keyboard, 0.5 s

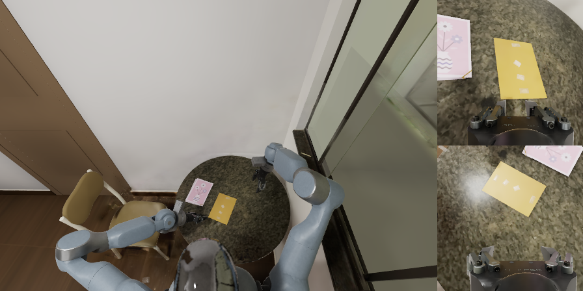R 187 1003 595, -21 98 -4, -13 1 99, 78. L -112 1144 475, 56 75 34, 79 -36 -50, 33. Camera 1224, -2 74 68, 100 2 0

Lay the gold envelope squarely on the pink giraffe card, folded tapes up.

R> a33 f45 w5 e8 j7 L> a59 r16 s34 k7 q4 l14
